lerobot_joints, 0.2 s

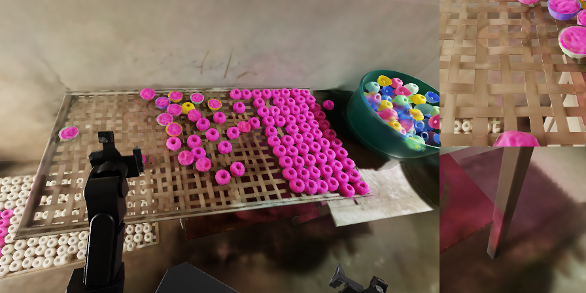R joints 9 11 -2 -103 0 -2 35, 515 -286 -17, 85 -12 -51, -4 -98 18, 99. L joints 1 -23 33 113 16 11 -64, 475 532 159, 71 50 -50, 57 -82 0, 74. Torso joints 107. Base. Camera 317 219 681, 51 12 -85, 43 -90 13
{"right_j1.pos": 9.4, "right_j2.pos": 10.6, "right_j3.pos": -1.9, "right_j4.pos": -103.0, "right_j5.pos": -0.4, "right_j6.pos": -2.0, "right_j7.pos": 35.5, "right_grip.pos": 99, "left_j1.pos": 0.5, "left_j2.pos": -22.8, "left_j3.pos": 32.8, "left_j4.pos": 112.8, "left_j5.pos": 15.6, "left_j6.pos": 10.8, "left_j7.pos": -64.3, "left_grip.pos": 74, "t1.pos": 106.7, "forward.pos": 0.0, "left.pos": 0.0, "turn_left.pos": 0.0}

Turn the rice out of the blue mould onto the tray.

{"right_j1.pos": 9.4, "right_j2.pos": 10.6, "right_j3.pos": -1.9, "right_j4.pos": -103.0, "right_j5.pos": -0.3, "right_j6.pos": -2.0, "right_j7.pos": 35.5, "right_grip.pos": 99, "left_j1.pos": 0.5, "left_j2.pos": -22.8, "left_j3.pos": 32.8, "left_j4.pos": 112.8, "left_j5.pos": 15.6, "left_j6.pos": 10.8, "left_j7.pos": -64.3, "left_grip.pos": 75, "t1.pos": 106.7, "forward.pos": 7.8, "left.pos": 4.7, "turn_left.pos": -1.1}
